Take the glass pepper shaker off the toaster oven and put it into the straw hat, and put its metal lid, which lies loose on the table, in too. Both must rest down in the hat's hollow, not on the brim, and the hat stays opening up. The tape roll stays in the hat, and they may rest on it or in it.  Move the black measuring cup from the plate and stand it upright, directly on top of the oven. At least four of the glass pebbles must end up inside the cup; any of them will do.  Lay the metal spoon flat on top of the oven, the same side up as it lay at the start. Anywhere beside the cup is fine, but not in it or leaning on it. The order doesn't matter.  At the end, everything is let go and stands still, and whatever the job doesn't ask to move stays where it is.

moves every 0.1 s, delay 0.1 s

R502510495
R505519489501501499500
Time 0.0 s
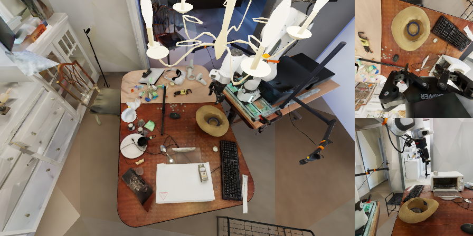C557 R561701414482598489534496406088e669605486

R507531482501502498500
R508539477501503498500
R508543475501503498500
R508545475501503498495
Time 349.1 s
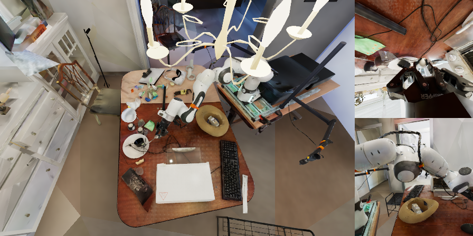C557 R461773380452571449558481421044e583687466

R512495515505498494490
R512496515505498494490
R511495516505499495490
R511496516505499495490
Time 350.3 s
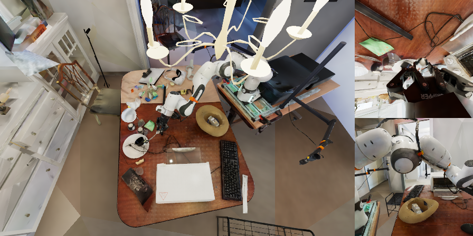C557 R463769389462580453560483422044e582676470

R508497512505499497490
R507497510504499498490
R507498508504499498490
R507500506503499498490
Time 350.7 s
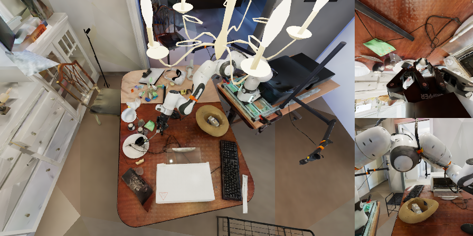C557 R464768391464581455560483422044e582675471

R506500506503499499490
R505500506
R505500506
R505499505
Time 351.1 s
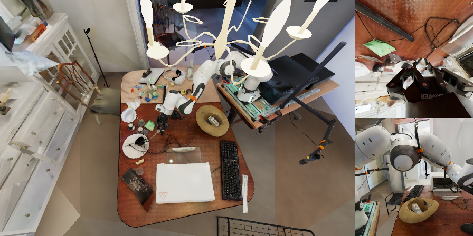C557 R464768391465582455561484422044e582674471

R504499504
R503499502
R501499501
hold
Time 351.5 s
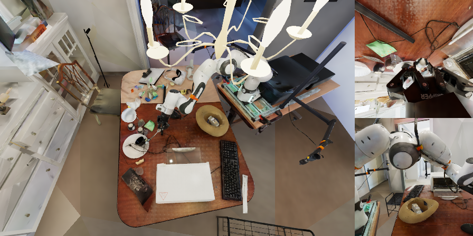C557 R466768392465583456562485423044e582672472

hold
hold
hold
hold
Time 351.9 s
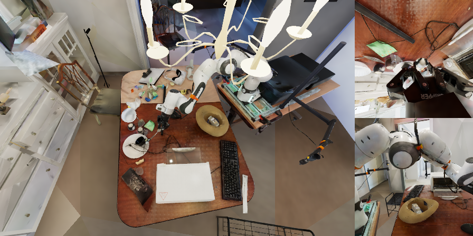C557 R466768392465583457561485422044e583672472

hold
hold
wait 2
R499499503501500499490
R499497506502499499490
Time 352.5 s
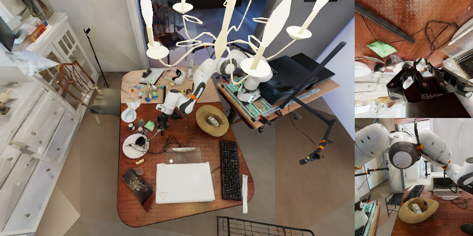C557 R466768392465583457561485422044e583672472

R499496510504499498490
R499493512504498498490
R498492513505498498490
R498491513505498498490
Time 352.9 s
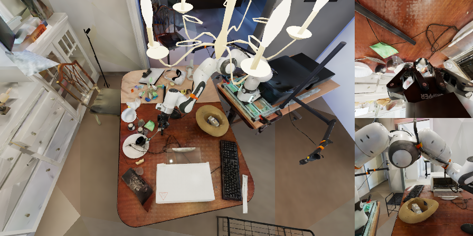C557 R466768395468585459562486422044e583671472

R497492512505497499490
R497492511504497499490
R497493511504497499490
R496494511505497499490
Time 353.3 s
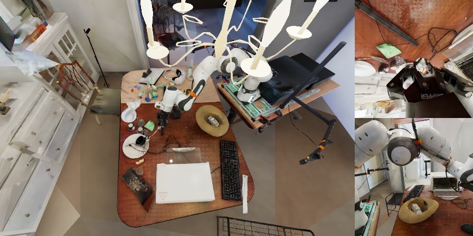C557 R466766398470588462563488423044e583669473

R496494511505496499490
R495493510505496500490
R494493509505495500490
R494493509505495500490
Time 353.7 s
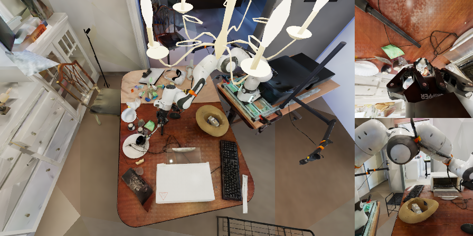C557 R465764402472590466563491423044e583668473

R495495505503495501490
R495495504503495501490
R495496504503495501490
R496496504503496501490
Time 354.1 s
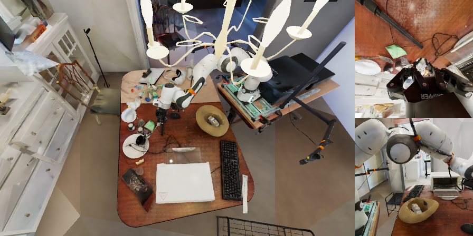C557 R464763405473591469565493424044e583667473

R495496504504496501490
R495495504504495501490
R495495503504495501490
R495496500502496501490
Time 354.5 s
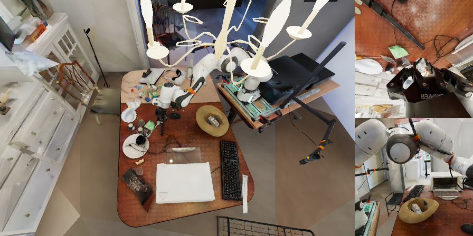C557 R464762407474592471566495425044e583667473

R496497498501496501490
R497498497501497501490
R498499497501497501490
R498500496501497501490
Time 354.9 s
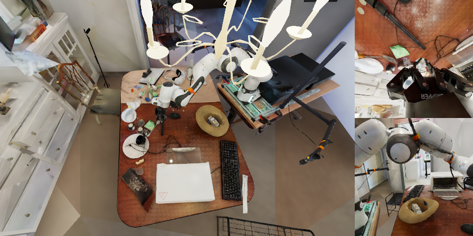C557 R463762408474593472567496426044e583667473

R498500496
R498500497
R498501498
R499502499
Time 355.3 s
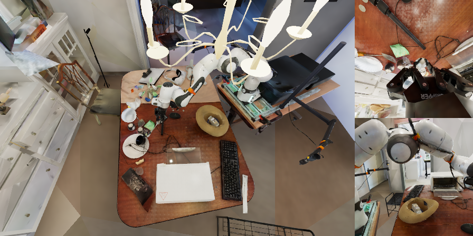C557 R463761407474593473569498427044e583667472

R499502500
R499502499
R499502499
hold
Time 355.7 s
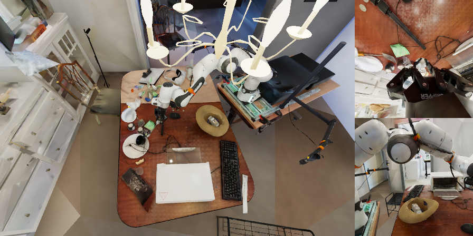C557 R463761408474593473569498428044e583668472

hold
R500499498
R500499498
R501499498
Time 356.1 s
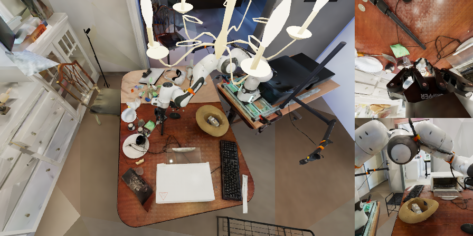C557 R463762408474593473569498427044e583668472

hold
hold
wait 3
R502503501499499502490
R504506503499499505490
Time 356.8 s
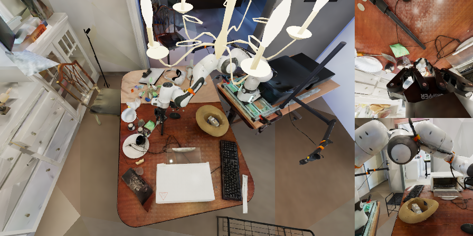C557 R463762407474593473569498427044e583668472

R506510504499499507490
R509512508500498507490
R511512511501498508490
R512509513502498508490
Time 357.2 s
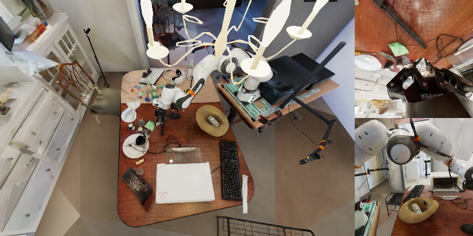C557 R462765406469590470569499428044e583668473

R513508514502498508490
R514506513502498508490
R514506513502498508490
R514506513502498507490
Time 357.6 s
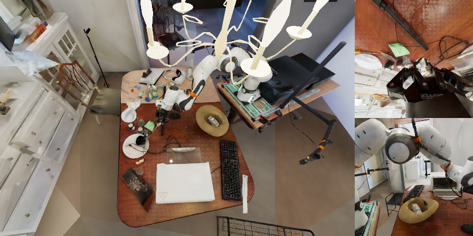C557 R463769407462587468570504429044e583668475

R514506512502498507490
R514505512502498507490
R513505511501499507490
R513506510501499507490
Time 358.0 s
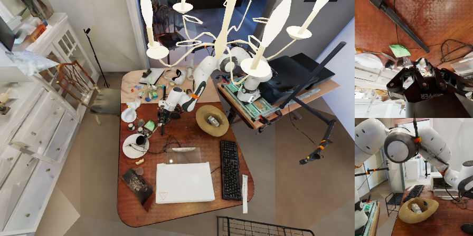C557 R465773409457584467570509430044e583667476

R513506509500499506490
R513506508500499506490
R512506506499499505490
R511507505499499505490
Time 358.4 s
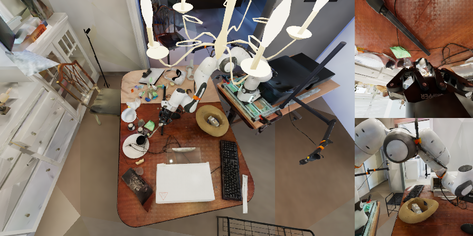C557 R467776411452581466570512430044e583668476

R510508504499500505490
R510509504498500505490
R509507502499500504490
R508507501499500503490
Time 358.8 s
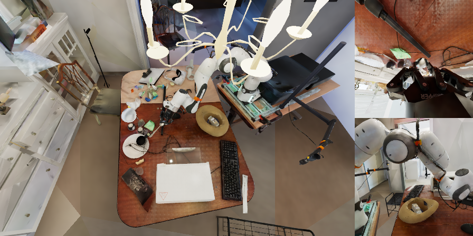C557 R468779412448578465570514430044e583668477

R508506500499499503490
R507504500499499503490
R507506500499499503490
R507507501498500503490
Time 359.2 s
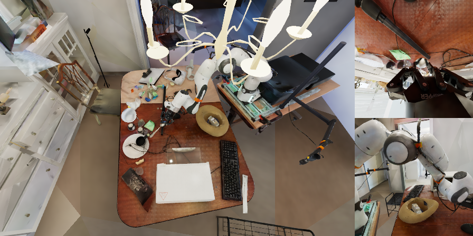C557 R469780413447577464569515430044e582670477

R507506501498500503490
R507504500
R506502499
R506499499
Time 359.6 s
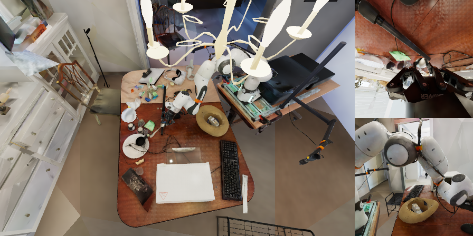C557 R469782413445575463569515429044e582671477

R505498499
R505498499
R505499500
R504499500
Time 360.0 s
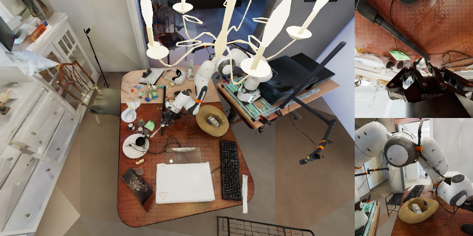C557 R470782413445575463569516429044e582672477

R503498500
R502498500
R501497500
R501498501
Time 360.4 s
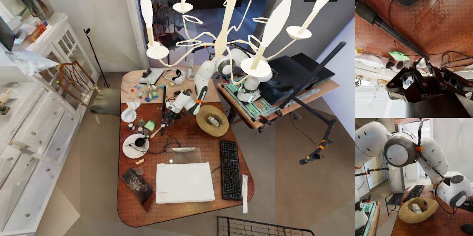C557 R470783413445574462569516429044e582672477

R501498501
hold
hold
hold
